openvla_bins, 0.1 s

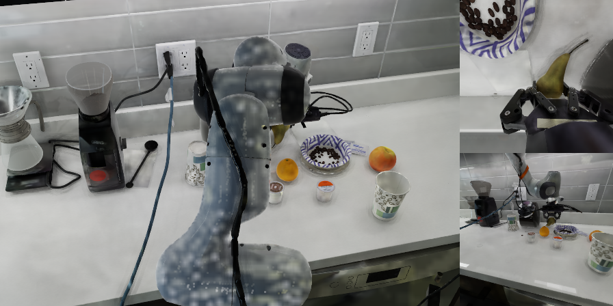R 162 -89 1526, -5 53 85, -98 12 -13, 66. Camera 962, 0 -76 -65

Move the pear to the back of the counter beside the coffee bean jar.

128 128 128 128 128 128 117
